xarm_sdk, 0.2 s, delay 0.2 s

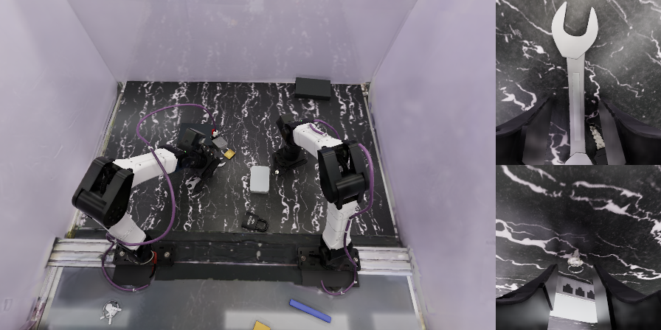R 322 -153 20, 1 0 -100, -88 -47 -1, 35. L 312 125 19, 36 -37 -86, -72 -69 0, 47. Camera -130 -46 929, 46 1 -89, 2 -100 0
right.set_servo_cartesian([322.1, -152.7, 19.9, -179.7, -0.3, -61.8])
right.set_gripper_position(320)
left.set_servo_cartesian([311.9, 124.7, 19.1, -179.9, -30.7, -46.0])
left.set_gripper_position(431)

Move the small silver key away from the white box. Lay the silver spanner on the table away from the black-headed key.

right.set_servo_cartesian([322.8, -152.5, 19.1, -179.4, -0.4, -61.5])
right.set_gripper_position(313)
left.set_servo_cartesian([307.9, 126.6, 15.5, -180.4, -30.1, -45.7])
left.set_gripper_position(421)
